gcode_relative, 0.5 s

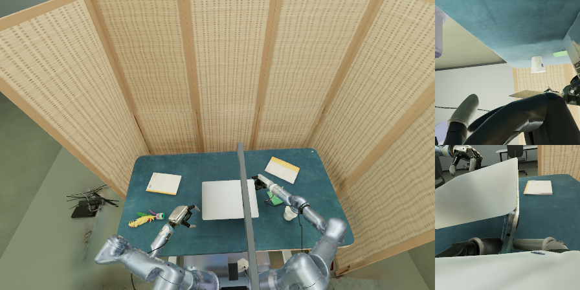R 505 -134 150, -12 95 -30, 99 9 -11, 12, tips -8 99 107, -29 115 142, -33 74 91, -46 78 77, -59 77 63. L 312 182 174, -16 -89 -42, 98 -21 7, 72, tips 8 91 121, 19 151 134, 34 86 85, 42 90 62, 55 91 47. Camera -80 52 1272, 63 0 -78, -3 -100 -2

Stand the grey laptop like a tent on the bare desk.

T1 G91 G1 X0.0 Y0.0 Z0.0 A0.0 B0.0 C0.0 S0.0
T2 G91 G1 X58.2 Y0.5 Z-9.0 A-2.8 B3.7 C1.7 S58.4
T2 M100 (thumb) -0.5 3.8 -3.1
T2 M100 (index) 1.6 -5.3 0.1
